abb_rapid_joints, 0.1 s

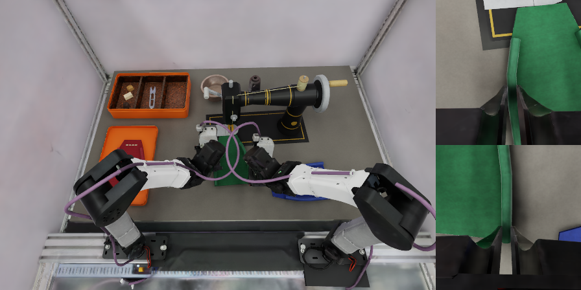R joints 49 88 40 -9 17 41, 238 -70 25, 55 21 -81, 10 -98 -19, 11. L joints -47 98 43 10 -27 -36, 310 65 23, 75 -13 -65, -5 -99 15, 11. Camera -100 10 858, 49 4 -87, 2 -100 -4
T_ROB_R: MoveAbsJ [48.8,88.0,40.5,-9.0,17.2,41.3], vmax, fine, tool0;
T_ROB_R: g_MoveTo 11.2;
T_ROB_L: MoveAbsJ [-46.7,98.3,42.6,9.7,-27.1,-36.4], vmax, fine, tool0;
T_ROB_L: g_MoveTo 11.4;

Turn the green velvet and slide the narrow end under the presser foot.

T_ROB_R: MoveAbsJ [44.1,92.2,45.0,-7.4,16.3,37.1], vmax, fine, tool0;
T_ROB_R: g_MoveTo 0.0;
T_ROB_L: MoveAbsJ [-42.3,103.4,49.1,11.1,-22.9,-31.9], vmax, fine, tool0;
T_ROB_L: g_MoveTo 0.5;
